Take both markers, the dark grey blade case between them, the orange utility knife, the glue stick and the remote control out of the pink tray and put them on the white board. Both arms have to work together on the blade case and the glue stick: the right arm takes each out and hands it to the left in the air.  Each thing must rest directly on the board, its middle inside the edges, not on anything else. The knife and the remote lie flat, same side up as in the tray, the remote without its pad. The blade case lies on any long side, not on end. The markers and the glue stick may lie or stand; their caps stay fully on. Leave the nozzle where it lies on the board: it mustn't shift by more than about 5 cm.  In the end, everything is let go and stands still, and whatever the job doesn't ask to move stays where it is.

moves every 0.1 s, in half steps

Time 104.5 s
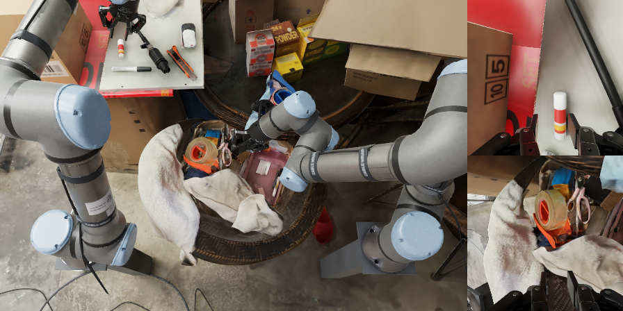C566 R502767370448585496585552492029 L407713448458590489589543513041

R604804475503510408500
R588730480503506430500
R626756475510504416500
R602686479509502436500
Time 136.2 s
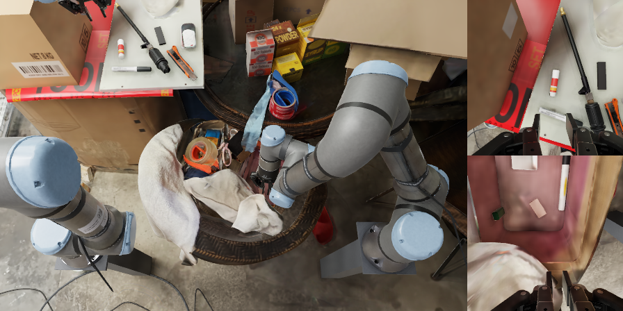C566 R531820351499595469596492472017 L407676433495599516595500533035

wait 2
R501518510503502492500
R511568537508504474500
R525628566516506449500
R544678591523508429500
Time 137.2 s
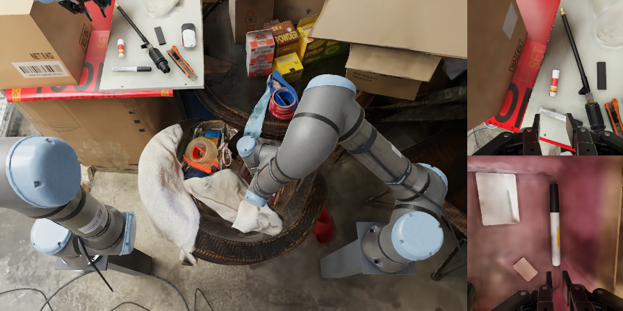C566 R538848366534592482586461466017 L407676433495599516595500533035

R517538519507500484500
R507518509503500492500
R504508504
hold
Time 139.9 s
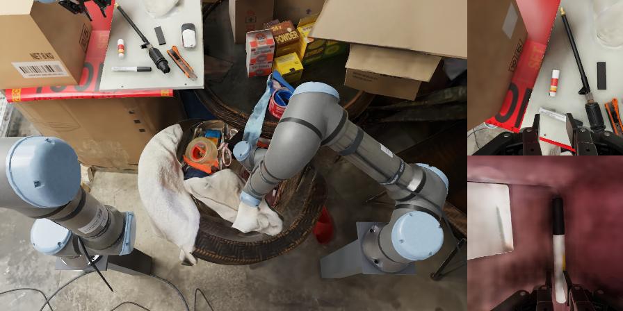C566 R543860369545588482581452468017 L407676433495599516595500533035

R486502505
R486502505
R486502503
R486502503
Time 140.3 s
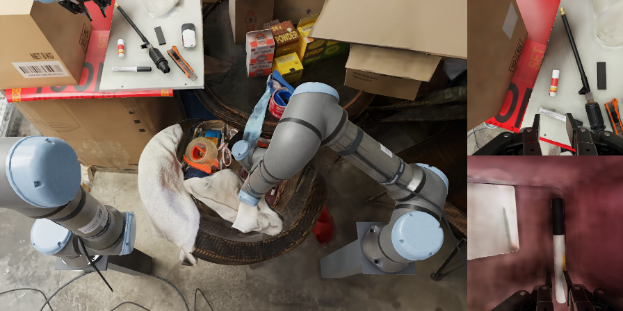C566 R542860370545588482581452467017 L407676433495599516595500533035

R488498503
R492494501
R498490498502498504500
R502486496503496508500
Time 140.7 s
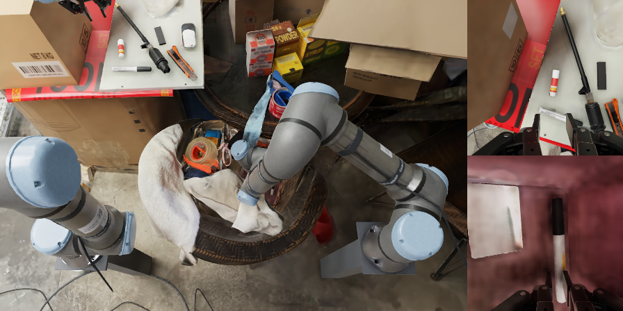C566 R541860370545588483582452468017 L407676433495599516595500533035

R504484496505494514500
R504484496505492516500
R502488498505494512500
R500490498503496510500
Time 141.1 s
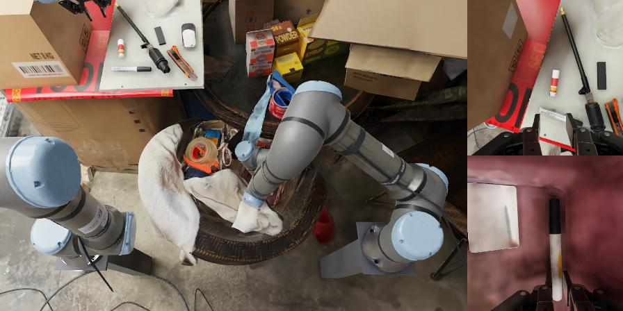C566 R542858370540590485585457469017 L407676433495599516595500533035

R500494500502498506500
R498496500
R498496500
R498496500
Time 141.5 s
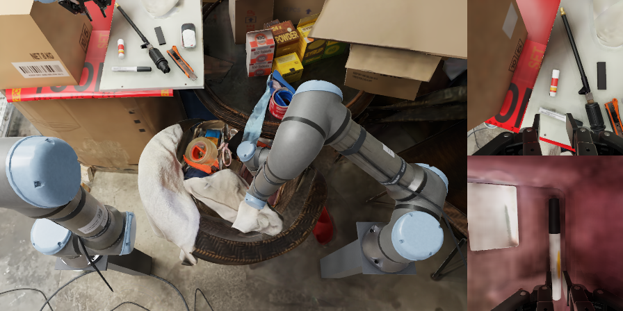C566 R542858370538591486586459469017 L407676433495599516595500533035

hold
hold
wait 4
R504508504500498496500
R509512509498498494500
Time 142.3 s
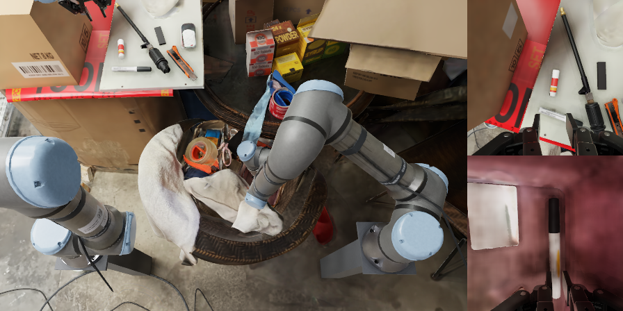C566 R542857370538591486586459469017 L407676433495599516595500533035

R509516509498498494500
R512520505498498494500
R510518503
R508516501
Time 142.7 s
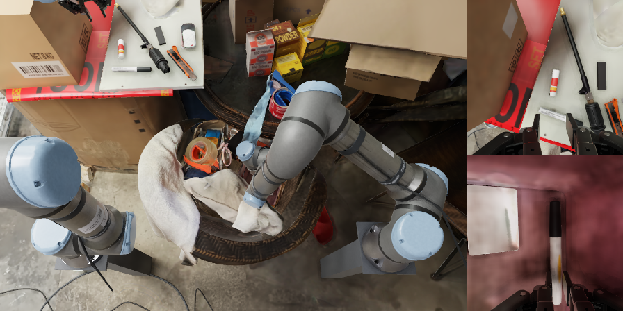C566 R543859371540590486585457470017 L407676433495599516595500533035

R508514501
R506512498
R504508498
R504508500
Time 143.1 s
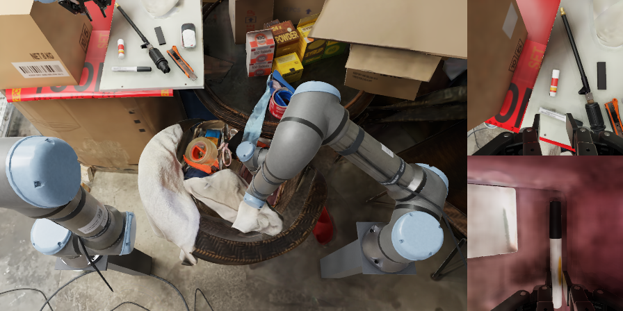C566 R543860370541590486585457470017 L407676433495599516595500533035

R502506500500500500483
R502504500500500500483
R502504500500500500483
hold
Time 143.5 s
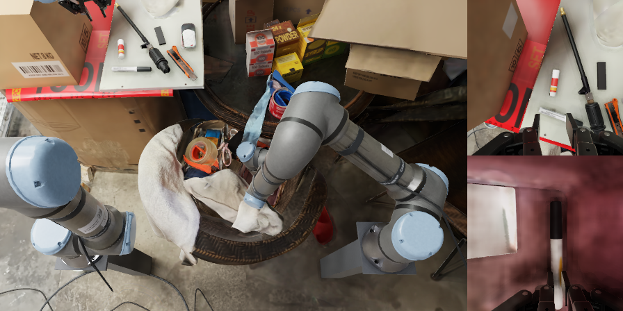C566 R543861370541590486585457470013 L407676433495599516595500533035

R502502500500500500487
R502502500500500500487
R502500500500500500487
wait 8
R498494500
R496490502
R492478499
R488468499
R486466499
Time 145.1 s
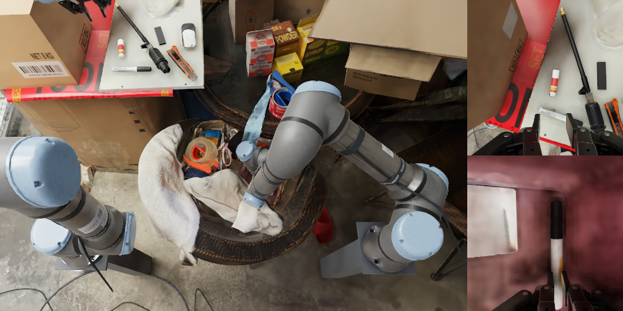C566 R543859371541590486585457470013 L407676433495599516595500533035

R485464491
R483464485
R481462479
R480460476
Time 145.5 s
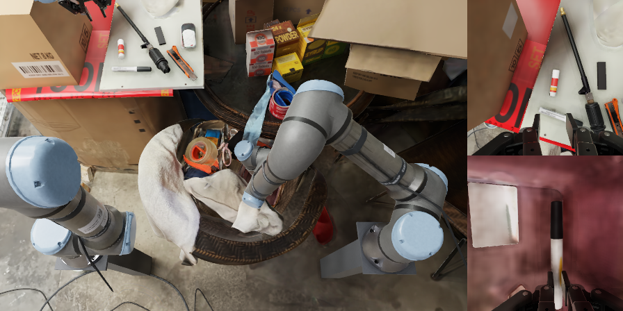C566 R541855369541590486585457470013 L407676433495599516595500533035

R483468481
R487476485
R493484491
R494490494
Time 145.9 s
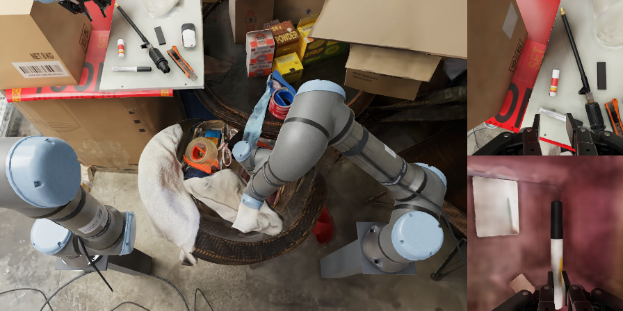C566 R540853368541590486585457470013 L407676433495599516595500533035

R496492496
R498494498
R498496498
hold
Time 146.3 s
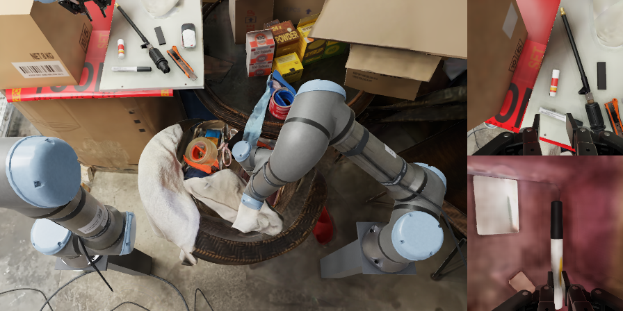C566 R539852367541590486585457470013 L407676433495599516595500533035

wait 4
R498482502504492498490
R494434502514470495490
R488372503529442490490
R482318503541418487490
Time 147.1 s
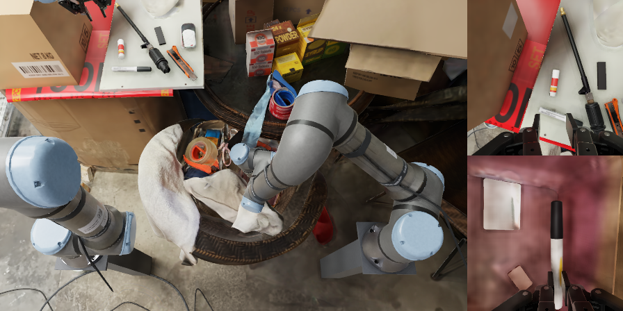C566 R539845367543590495587457477013 L407676433495599516595500533035

R480294503547410485490
R482316501543420487490
R486366501531442492490
R492418499518464495490
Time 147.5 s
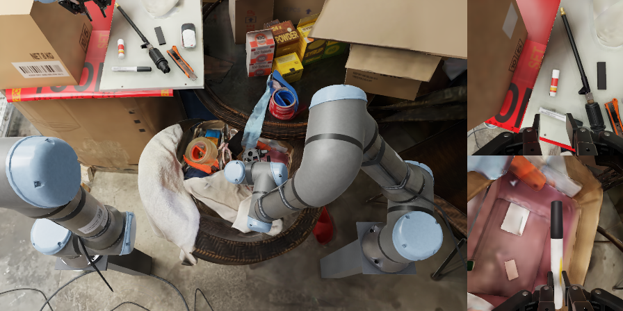C566 R536823367545586525589454499013 L407676433495599516595500533035

R496456500510480497490
R498480500504490498490
R500490502
R500496502
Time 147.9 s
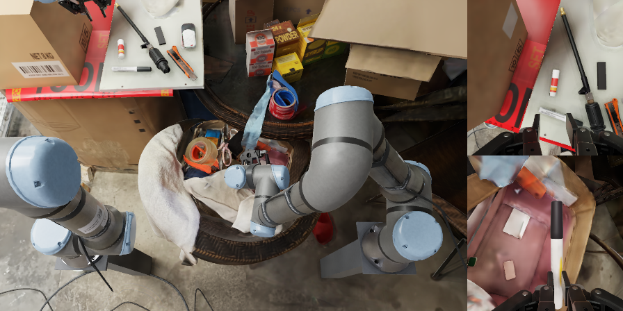C566 R536819367544585530588453503013 L407676433495599516595500533035

hold
hold
hold
R488494501500498500490
R453472509498490502490
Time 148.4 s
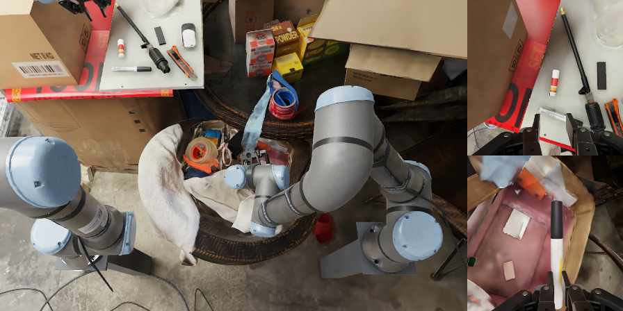C566 R536819367544585531588453504013 L407676433495599516595500533035

R401438517494476504490
R342390525490460505490
R293336531488444505490
R328358526490452503490
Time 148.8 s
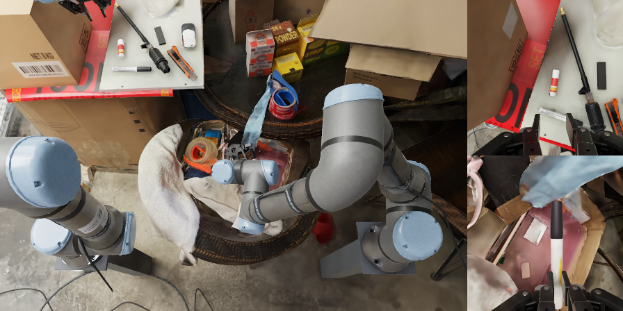C566 R520808370538586534587455518013 L407676433495599516595500533035

R309314529490442503490
R302270528490434503490
R342306521492446503490
R336262520492438503490
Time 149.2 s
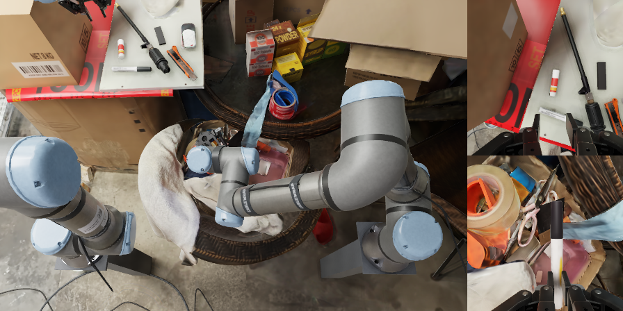C566 R497785373528588538580457541013 L407676433495599516595500533035

R385320514494456502490
R381280512496448502490
R387250510498444500490
R413294508498454500490
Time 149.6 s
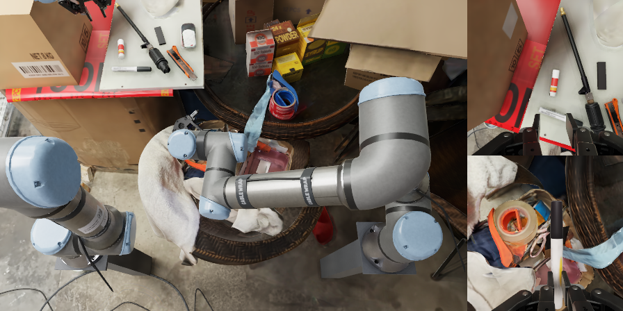C566 R482759375519589541570458559013 L407676433495599516595500533035

R423284507500454500490
R442302504500458500490
R456334503500466500490
R472382500500476500490
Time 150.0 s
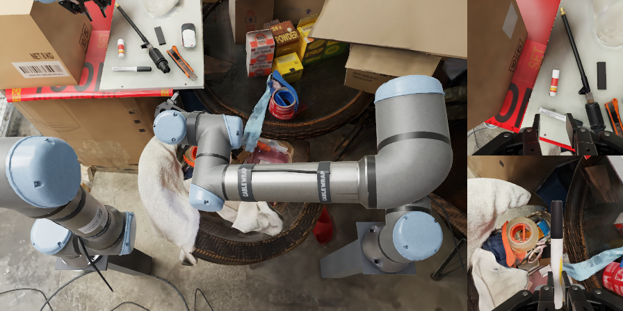C566 R475735376512589544558458570013 L407676433495599516595500533035

R484426501500486500490
R490460499500492500490
R494480500
R496490500
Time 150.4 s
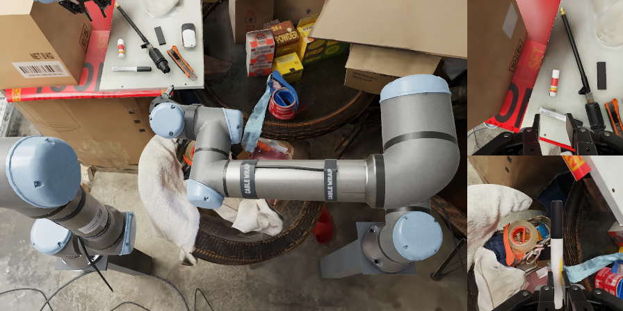C566 R473729376510589544554458573013 L407676433495599516595500533035

R498494500
hold
hold
hold
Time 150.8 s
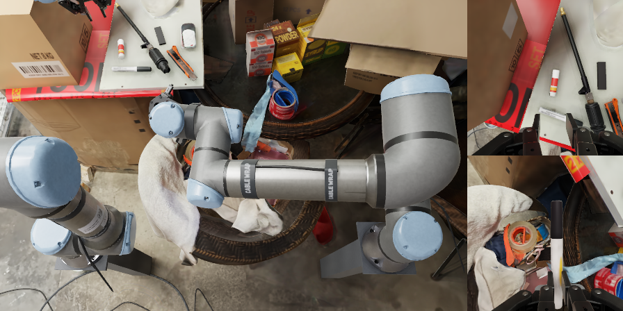C566 R473728376509589544554458573013 L407676433495599516595500533035

hold
R492500503502498500490
R469492518502492498490
R433480539504482496490
R395470565509472491490
R363462590511462487490
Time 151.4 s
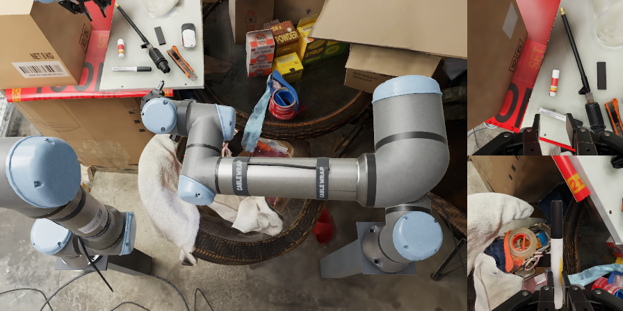C566 R466725380507588546549456576013 L407676433495599516595500533035

R342456613515454483490
R330456630518450479490
R332458640520448475490
R343464643520448473490
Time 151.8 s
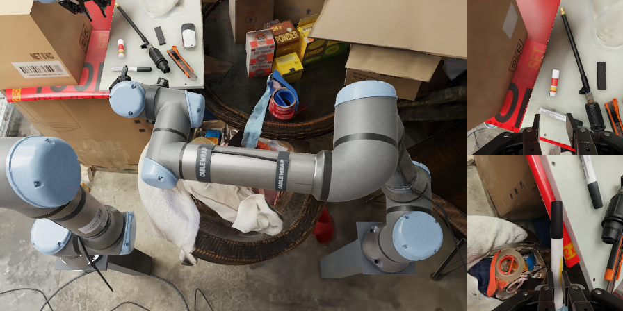C566 R446719394504584553529448580013 L407676433495599516595500533035

R362472639520450473490
R387480628518456473490
R412488608516464477490
R440496582513474483490
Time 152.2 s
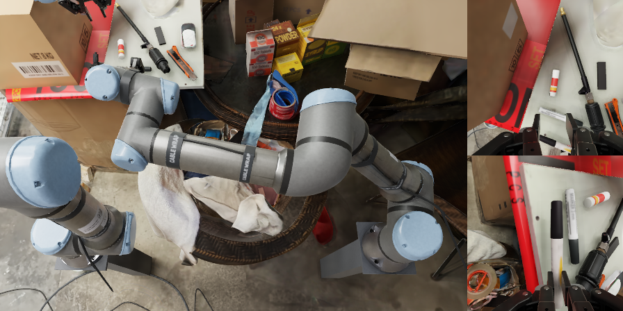C566 R431715409501580560508440579013 L407676433495599516595500533035

R462502553509482489490
R480504533505490492490
R491506517502494496490
R495506510
